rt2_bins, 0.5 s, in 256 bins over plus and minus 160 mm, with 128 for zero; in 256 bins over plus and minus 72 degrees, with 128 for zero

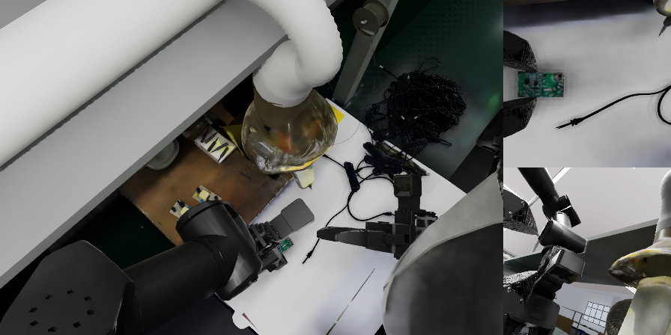R 188 26 219, 60 67 43, 52 9 -85, 48. L 261 75 18, -8 -33 -94, -97 24 0, 33. Camera 191 226 855, 27 -29 -92, -73 -69 0

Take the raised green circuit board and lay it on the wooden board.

0 129 135 127 128 128 128 120 128 128 129 128 128 128 255
